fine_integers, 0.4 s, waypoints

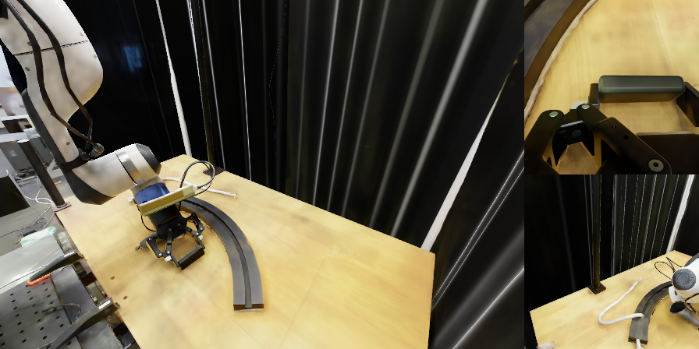R 410 -99 16, -4 -77 -64, -100 4 1, 73. Camera 243 -503 480, 67 57 -49, 64 -77 -3
40959,-9889,1626,16607,-17254,7669,7319

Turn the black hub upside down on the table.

40958,-9938,4202,17810,-18845,5318,3294
